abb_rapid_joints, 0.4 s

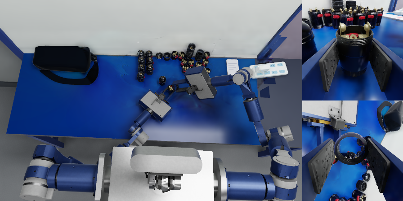R joints -62 69 67 -95 70 83 -115, 436 -79 169, 10 74 -67, 51 54 67, 39. L joints -72 -117 122 -72 42 -3 -9, 467 -58 35, 77 -60 -23, -61 -79 1, 35. Camera 1 37 1297, 30 0 -95, 5 -100 1
T_ROB_R: MoveAbsJ [-61.6,69.1,66.9,-95.3,69.6,83.1,-115.0], vmax, fine, tool0;
T_ROB_R: g_MoveTo 39.0;
T_ROB_L: MoveAbsJ [-72.4,-117.1,122.0,-72.4,42.1,-2.9,-9.4], vmax, fine, tool0;
T_ROB_L: g_MoveTo 34.9;

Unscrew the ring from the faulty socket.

T_ROB_R: g_MoveTo 0.0;
T_ROB_L: MoveAbsJ [-73.6,-118.3,120.4,-70.0,42.1,-4.2,-8.5], vmax, fine, tool0;
T_ROB_L: g_MoveTo 0.0;
